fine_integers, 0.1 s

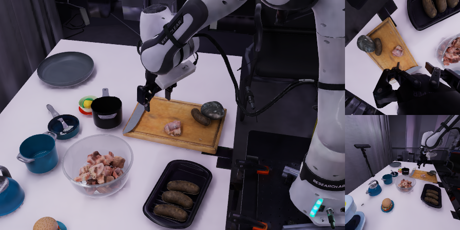R 501 -228 165, 0 0 -100, 59 80 0, 86. Camera 260 712 970, 15 -74 -66, -98 -20 0
50103,-22848,16470,-9823,-29831,-9,8636

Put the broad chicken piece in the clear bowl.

47672,-25097,14595,-9815,-29879,38,8626
